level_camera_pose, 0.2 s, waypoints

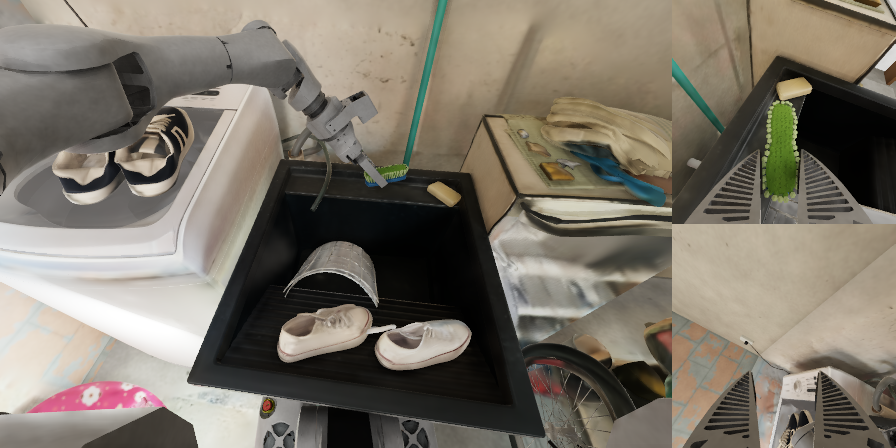R 96 -44 556, -72 18 67, 47 84 27, 83. L 109 473 551, 62 79 0, 21 -16 -96, 47. Base. Head 0 51. Camera 546, 0 77 64, 100 1 0
R524489389428518567547584527083 L527618388562579500521484404047 B500500500 E500500

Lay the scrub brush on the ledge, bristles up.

R524489389428518567546584528085 L526620391556583505515497401042 E500498
